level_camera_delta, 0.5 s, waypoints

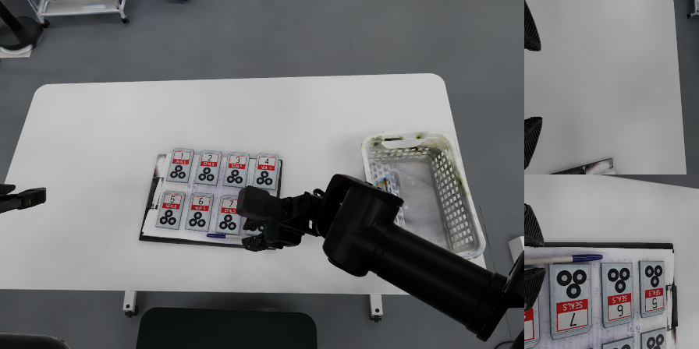R -91 798 215, -61 79 8, 13 0 99, 22. L -531 674 284, 7 82 56, 99 0 -12, 64. Camera 858, -6 91 41, 100 7 0

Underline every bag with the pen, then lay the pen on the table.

R483501507494495432515 L500500500500500500499
